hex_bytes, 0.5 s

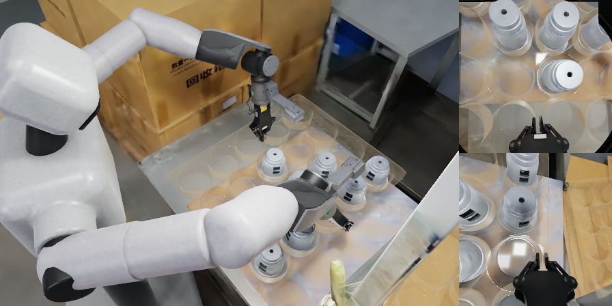R 298 891 477, 50 86 11, 62 -26 -75, 10. L 106 898 796, 8 98 -17, -77 -5 -63, 7. Camera 1045, 0 78 63, 100 0 0

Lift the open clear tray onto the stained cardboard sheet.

7A3A9A8A06FE7EA7AFFFFAC17F48A280482E816FFF
